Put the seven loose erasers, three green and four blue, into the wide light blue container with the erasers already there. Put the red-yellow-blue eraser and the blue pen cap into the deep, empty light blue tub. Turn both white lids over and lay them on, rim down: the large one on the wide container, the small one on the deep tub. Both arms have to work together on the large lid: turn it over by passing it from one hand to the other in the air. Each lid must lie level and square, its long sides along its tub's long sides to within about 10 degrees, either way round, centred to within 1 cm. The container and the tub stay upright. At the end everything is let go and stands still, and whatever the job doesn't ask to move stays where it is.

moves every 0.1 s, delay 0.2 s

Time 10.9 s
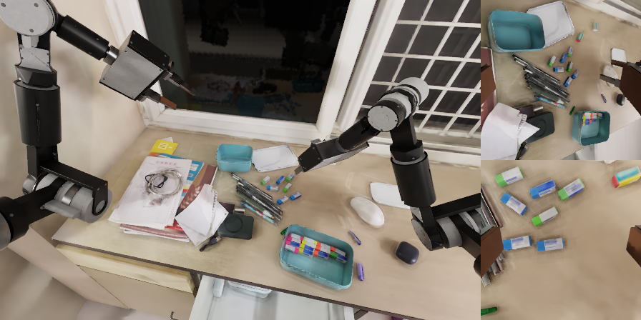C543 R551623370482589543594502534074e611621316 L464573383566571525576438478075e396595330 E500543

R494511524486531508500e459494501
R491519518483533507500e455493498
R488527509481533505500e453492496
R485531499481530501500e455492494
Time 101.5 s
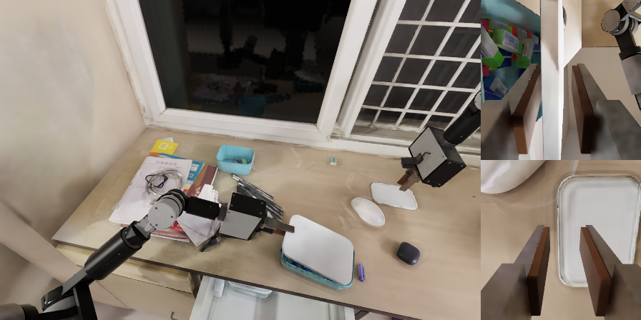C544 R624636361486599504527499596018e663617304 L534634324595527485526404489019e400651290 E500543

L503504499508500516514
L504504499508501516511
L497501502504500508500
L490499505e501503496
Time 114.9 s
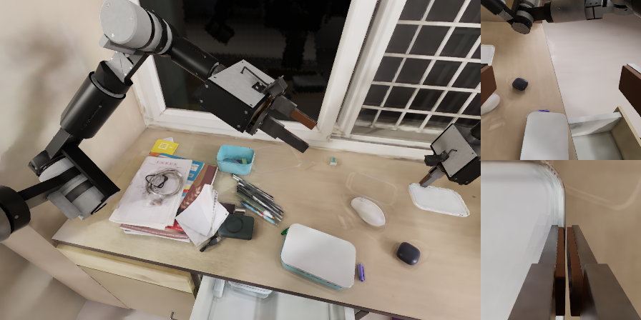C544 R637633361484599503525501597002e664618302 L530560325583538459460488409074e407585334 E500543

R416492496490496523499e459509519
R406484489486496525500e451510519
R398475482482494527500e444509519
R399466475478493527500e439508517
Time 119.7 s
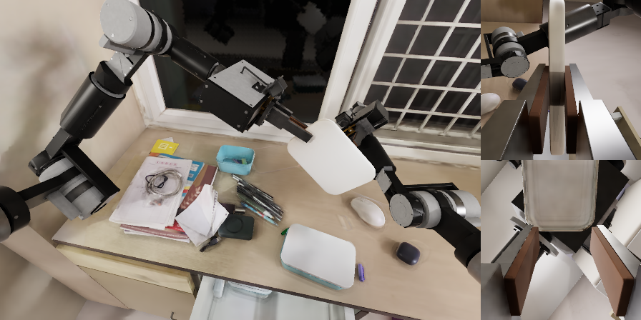C544 R558580341449479416441579516030e599611324 L530560325583538459460488409008e407585334 E500543

L498501519495496501493e499502500
L491505564483484503493e494510498
L478516606470473504493e489519497
L464531621463469504493e486524495
L459540603465473503493e488522495
L469533565476483501493e492515496
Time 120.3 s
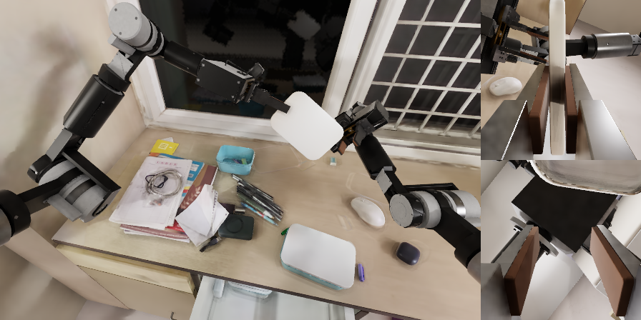C544 R558581341449479416441579516030e599611324 L524564358591531473489457411007e405590333 E500543

L487514523491494500493e497506498
L498503504
hold
hold
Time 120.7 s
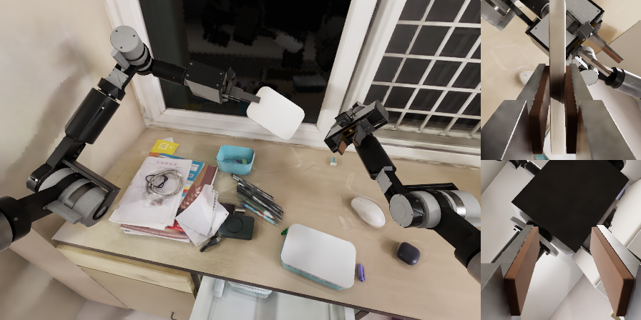C544 R558581341449479416441579516030e599611324 L514574381595527485507433426008e401595332 E500543

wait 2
L492512513494496501494e498505499
L471546543479487502494e493518494
L448588565464479502494e488532488
L436616562457477502493e487539484
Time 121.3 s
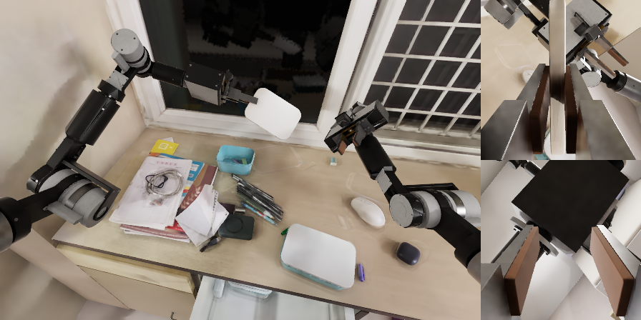C544 R558581341449479416441579516030e599611324 L510580387596527488512427433008e401598331 E500543

L440615541460480501493e488535484
L461579518473487501493e491524488
L485532504489495500493e496510495
L497506500
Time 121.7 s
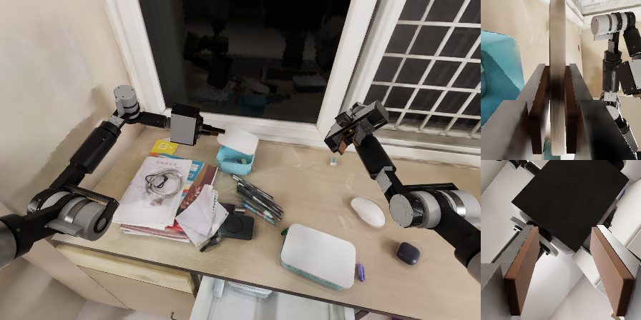C544 R557581341449479416441579516030e599611324 L487623409596527502527404488008e396610326 E500543

hold
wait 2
L501506501
L501512501500499500493
L501510501
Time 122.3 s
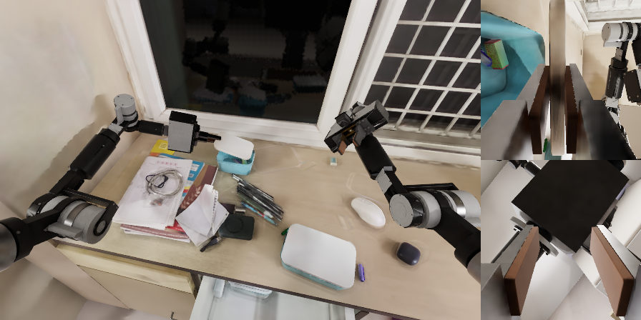C544 R558581341449479416441579516030e599611324 L485628410596527503527404494008e395613325 E500543

L501508500500499500507
L501506500
L500504500501500502514
L500501500501500504514
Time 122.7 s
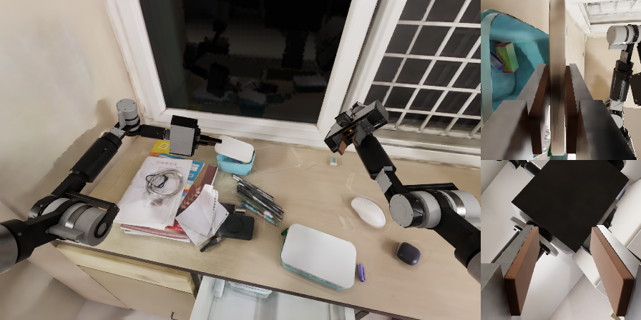C544 R558581341449479416441579516030e599611324 L485632410596527504527404494008e396614324 E500543

L501502500502500510517
L502503499504500516512
L503503499504500517515e492492505
L504503499504500516511e493489507
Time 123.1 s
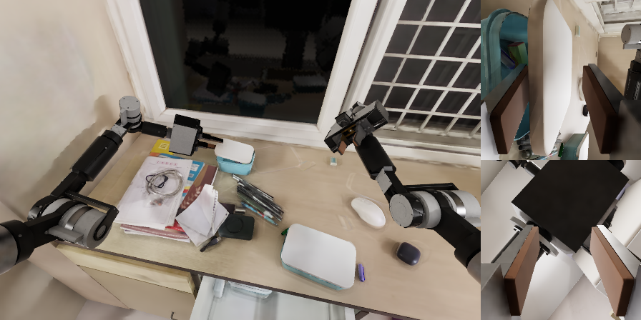C544 R558581341449479416441579516030e599611324 L485634410593538505538408492031e395614324 E500543

L495502501502500509500
L489500503
L486500504
L488499503
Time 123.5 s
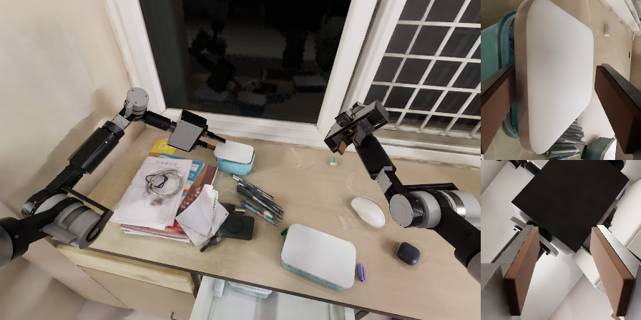C544 R558581341449479416441579516030e599611324 L485635410585553507553416488044e392611326 E500543

L495503502
L499508501
L506505499
L512501497
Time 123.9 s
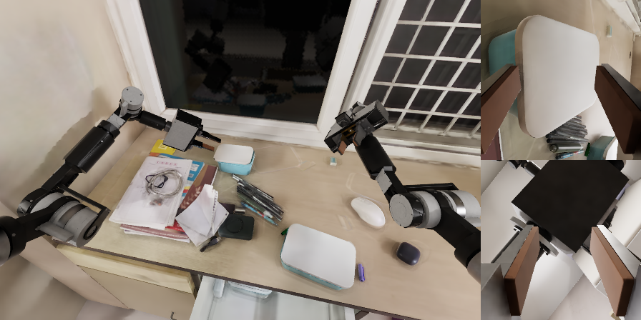C544 R558581341449479416441579516030e599611324 L481636411585553507553416488044e391610326 E500543

L509500498
L505500499
L504500499
L499498500
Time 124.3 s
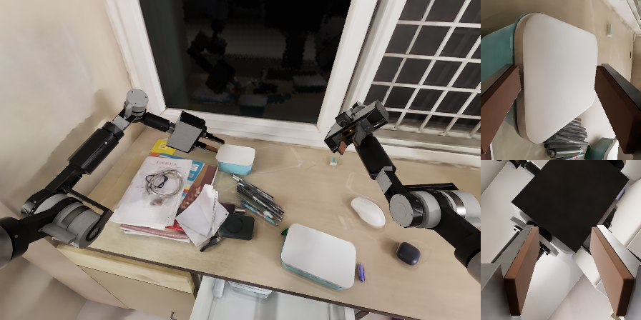C544 R558581341449479416441579516030e599611324 L484637411585553507553416488044e392611326 E500543

L494495501
L492474502500500500530
L492454502500500500530
L495470502501500500509
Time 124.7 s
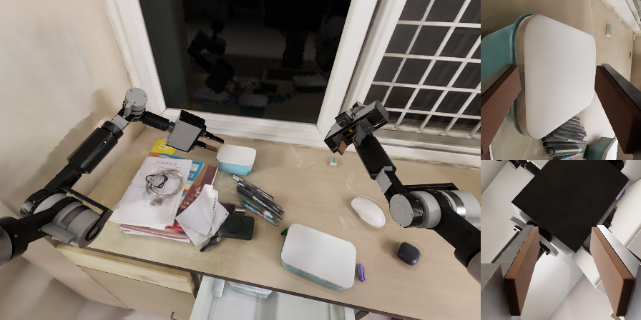C544 R558581341449479416441579516030e599611324 L484634411585553507553416488054e392610327 E500543

L499493502
hold
hold
hold
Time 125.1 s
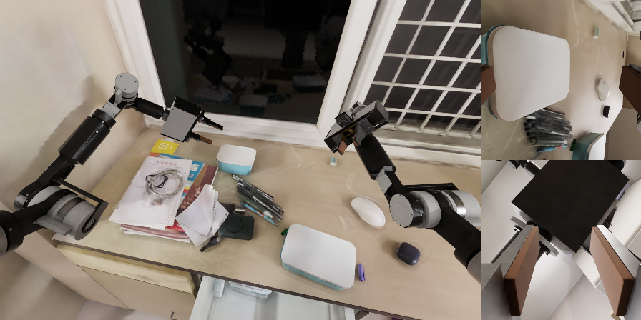C544 R558581341449479416441579516030e599611324 L482624411585553507553416488074e390606328 E500543

hold
hold
hold
hold
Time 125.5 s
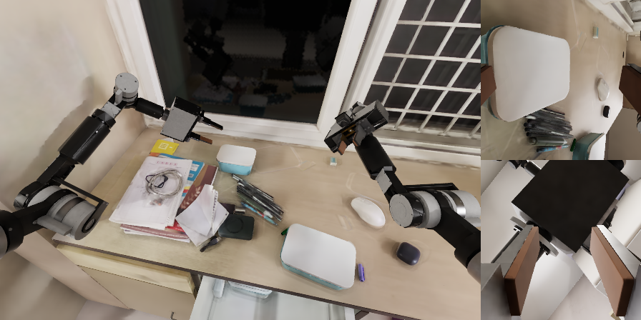C544 R558581341449479416441579516030e599611324 L482624411585553507553416488074e390606328 E500543

hold
hold
hold
hold
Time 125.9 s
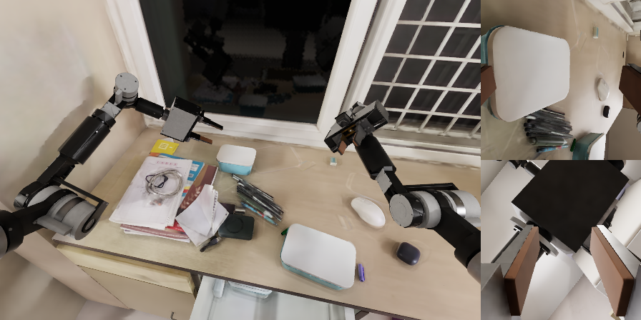C544 R558581341449479416441579516030e599611324 L482624411585553507553416488074e390606328 E500543

hold
hold
hold
hold
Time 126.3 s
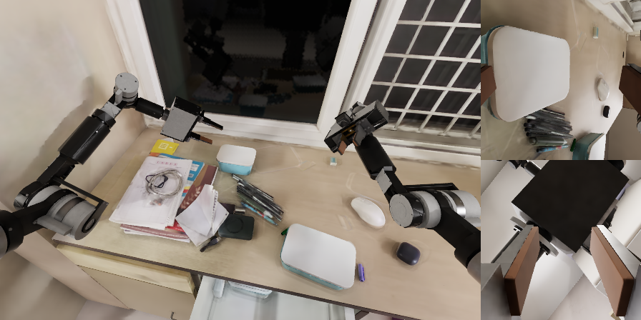C544 R558581341449479416441579516030e599611324 L482624411585553507553416488074e390606328 E500543

done
